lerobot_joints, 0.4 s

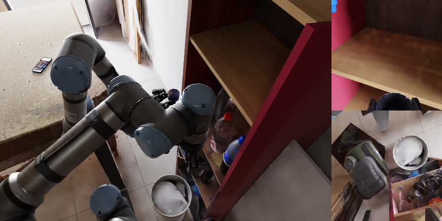R joints -74 -63 -99 -108 90 -144, 306 -301 498, 0 0 -100, 34 94 0, 63. L joints -113 -106 -143 97 88 178, 358 -56 518, 81 -37 46, 43 90 -2, 44. Camera 113 -574 1194, 23 56 -80, 92 -39 0
{"right_j1.pos": -74.1, "right_j2.pos": -63.0, "right_j3.pos": -98.9, "right_j4.pos": -107.9, "right_j5.pos": 89.8, "right_j6.pos": -144.4, "right_grip.pos": 71, "left_j1.pos": -113.0, "left_j2.pos": -105.9, "left_j3.pos": -143.3, "left_j4.pos": 96.6, "left_j5.pos": 88.4, "left_j6.pos": 177.8, "left_grip.pos": 50}

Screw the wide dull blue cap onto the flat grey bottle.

{"right_j1.pos": -74.1, "right_j2.pos": -63.0, "right_j3.pos": -98.9, "right_j4.pos": -107.9, "right_j5.pos": 89.8, "right_j6.pos": -144.4, "right_grip.pos": 72, "left_j1.pos": -113.1, "left_j2.pos": -105.9, "left_j3.pos": -143.4, "left_j4.pos": 97.3, "left_j5.pos": 88.3, "left_j6.pos": 178.8, "left_grip.pos": 4}
